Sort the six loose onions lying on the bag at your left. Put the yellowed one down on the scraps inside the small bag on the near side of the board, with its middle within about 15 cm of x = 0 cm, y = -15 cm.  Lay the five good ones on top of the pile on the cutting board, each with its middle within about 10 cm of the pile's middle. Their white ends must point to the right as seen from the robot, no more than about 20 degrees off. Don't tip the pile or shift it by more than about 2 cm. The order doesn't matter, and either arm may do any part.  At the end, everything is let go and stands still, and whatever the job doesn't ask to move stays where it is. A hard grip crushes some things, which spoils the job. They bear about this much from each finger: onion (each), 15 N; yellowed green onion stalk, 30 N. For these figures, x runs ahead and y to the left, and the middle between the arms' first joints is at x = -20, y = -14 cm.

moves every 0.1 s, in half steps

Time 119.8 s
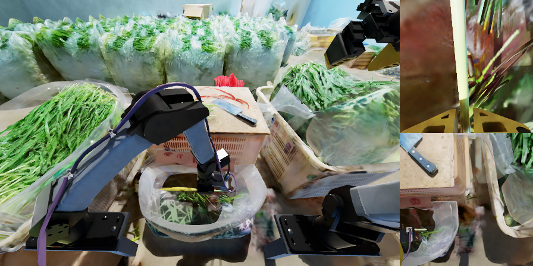C544 R585528341499588548600502498093 L505657323506600499498499400007

L509512506
L509512506
L507512507502496498516
L507512507502496498516
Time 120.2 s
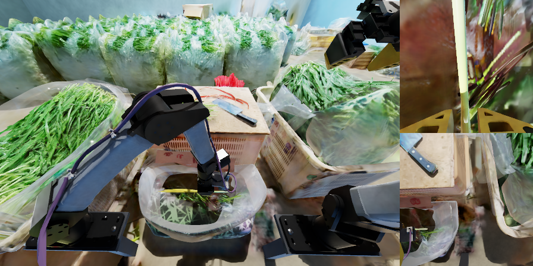C544 R585528341499588548600502498093 L505658323507600499498499400017

L505510505502498498509
L503506504
L503502504
hold
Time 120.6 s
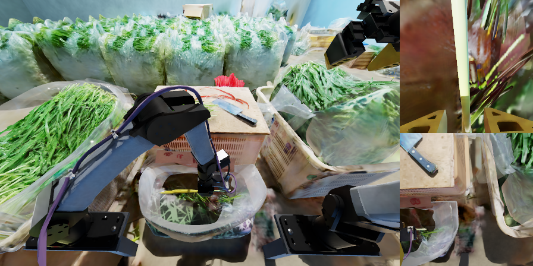C544 R585528341499588548600502498093 L505659323507600499499499400022

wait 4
L500478500
L498458500
L498414500
L498370500
L491334498
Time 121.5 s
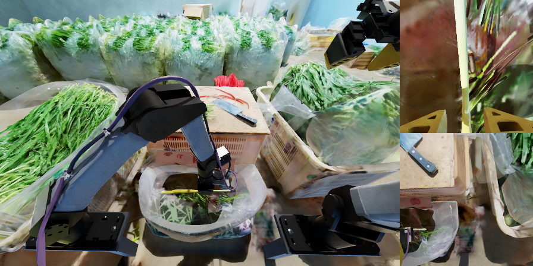C544 R585528341499588548600502498093 L506650324508600500499500400022

L489324498
L469334488
L449350477494500509500
L435372470492500514500
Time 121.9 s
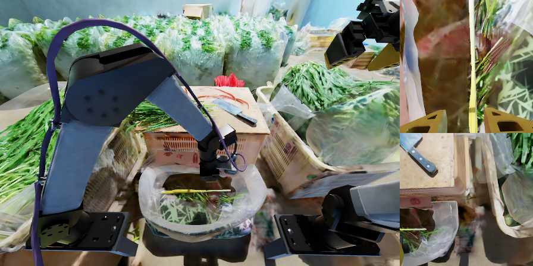C544 R585528341499588548600502498093 L508625325513599503499503400022

L435386470492500514500
L437404472492500512500
L440418475492500512500
L447444478494500511500
